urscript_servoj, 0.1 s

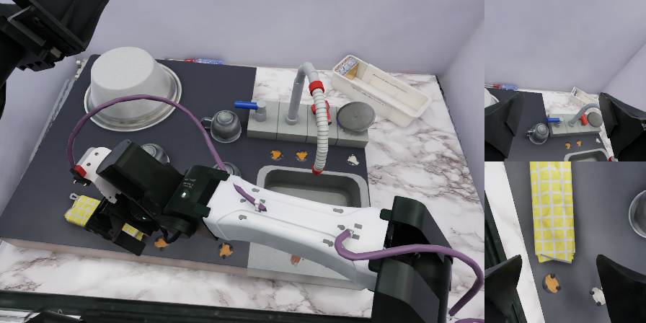R joints 66 119 101 -25 -3 -3, 216 205 151, 23 69 -68, 94 -33 -1, 88. L joints -12 59 75 -5 6 -29, 333 201 492, 93 -31 18, -36 -81 46, 87. Camera 3 1 695, 52 1 -85, 1 -100 0
servoj([1.1587, 2.0771, 1.7697, -0.4377, -0.0540, -0.0572]) # right
rq_move(0) # right
servoj([-0.2097, 1.0333, 1.3080, -0.0788, 0.1129, -0.5126]) # left
rq_move(1) # left

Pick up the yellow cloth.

servoj([1.1662, 2.0996, 1.7958, -0.3974, -0.0744, -0.0772]) # right
